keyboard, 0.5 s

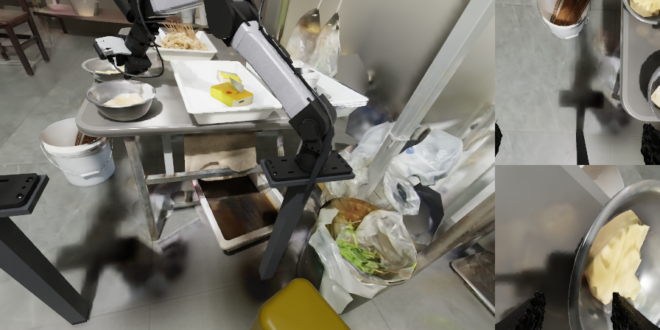R -357 285 741, -57 80 20, -60 -57 57, 47. L -532 29 485, -12 90 43, 96 -1 28, 94. Camera 342, 8 64 76, 99 -13 0

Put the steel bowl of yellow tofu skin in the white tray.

-
